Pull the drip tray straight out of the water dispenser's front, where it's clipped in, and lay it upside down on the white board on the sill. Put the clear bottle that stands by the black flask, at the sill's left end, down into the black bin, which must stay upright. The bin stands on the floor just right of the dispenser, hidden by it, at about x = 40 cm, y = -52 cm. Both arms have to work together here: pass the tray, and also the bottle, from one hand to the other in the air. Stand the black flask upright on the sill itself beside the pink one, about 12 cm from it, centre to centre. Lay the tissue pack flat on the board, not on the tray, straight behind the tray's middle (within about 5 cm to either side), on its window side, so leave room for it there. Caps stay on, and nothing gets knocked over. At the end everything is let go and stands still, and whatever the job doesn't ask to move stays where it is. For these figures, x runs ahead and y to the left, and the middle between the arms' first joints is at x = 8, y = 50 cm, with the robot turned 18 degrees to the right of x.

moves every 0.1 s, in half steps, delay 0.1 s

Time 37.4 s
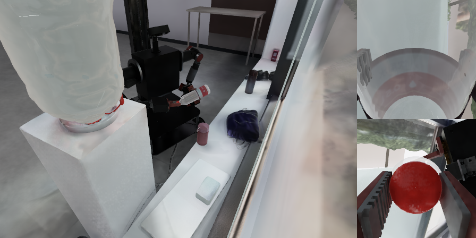C537 R503660500598507521478519596032e425701537 L530648506524450417543582463061e523711633

R500500500500500500484
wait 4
L500500500500500500514
L500500500500500500509
L500500500500500500505
hold
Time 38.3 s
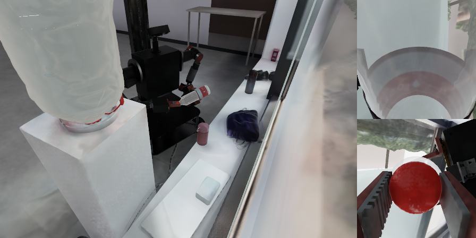C537 R503661500598508521478519596032e425701537 L531648506524450417543582463069e524711634

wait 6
L493516523e506502526
L480542567e517504572
L478548576e521502581
L487526539e510500543
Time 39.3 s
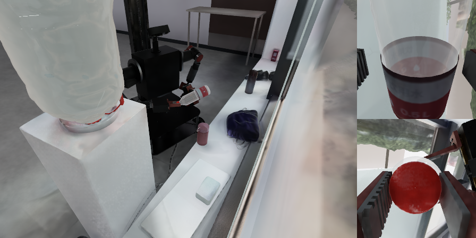C537 R503661500598508521478519596032e425701537 L529653514524450417543582463069e525712640

L498506509
hold
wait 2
R492516491499502504490e494504498
R472562463494508516490e476512488
